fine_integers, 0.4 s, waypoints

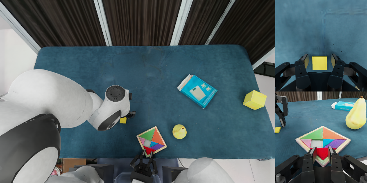R 134 -47 25, 87 -25 -42, -28 -96 1, 27. L 322 86 23, 0 1 -100, -5 -100 -1, 50. Camera 103 -9 866, 40 2 -91, 3 -100 -1
13356,-4696,2545,24966,-3429,15976,2682,32183,8567,2256,-31300,831,-32,5040

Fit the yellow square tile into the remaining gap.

12298,-4746,-250,25638,-3525,14943,2668,32035,8871,2233,-31401,644,63,5057
